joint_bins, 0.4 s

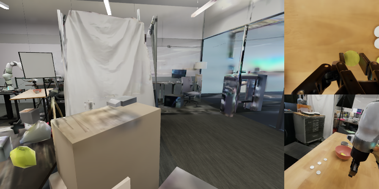R joints 13 17 1 -137 -4 156 0, 490 122 89, 2 -1 -100, -30 95 -2, 27. Camera 2899 -3476 615, 7 98 -20, 100 -7 0

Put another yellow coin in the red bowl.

128 128 128 127 130 130 126 0
